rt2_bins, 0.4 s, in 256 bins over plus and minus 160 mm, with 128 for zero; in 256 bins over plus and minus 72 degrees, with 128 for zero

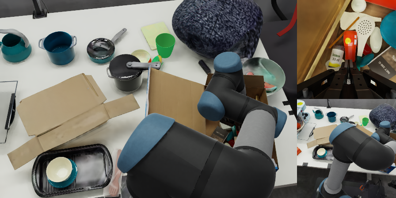R 496 -303 57, -24 -28 -93, -12 96 -26, 1. Camera 3 67 1052, 54 -7 -84, -12 -99 0

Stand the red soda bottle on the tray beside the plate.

0 128 128 125 128 128 128 255
